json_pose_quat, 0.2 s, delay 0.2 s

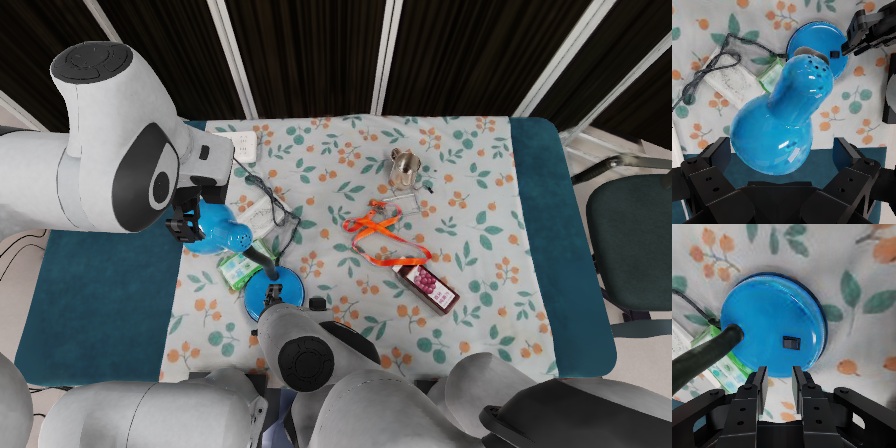R 190 156 105, 32 33 -89, -94 -1 -35, 21. L 326 248 307, -2 3 -100, -100 3 2, 85. Camera 81 9 885, 37 1 -93, 3 -100 0
{"right": {"position": [0.190, 0.156, 0.105], "rotation": [0.239, -0.712, 0.661, -0.006], "gripper": 0.021}, "left": {"position": [0.326, 0.248, 0.307], "rotation": [0.002, -0.698, 0.716, 0.019], "gripper": 0.085}}

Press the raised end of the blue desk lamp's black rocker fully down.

{"right": {"position": [0.181, 0.139, 0.142], "rotation": [0.234, -0.712, 0.662, -0.006], "gripper": 0.080}}
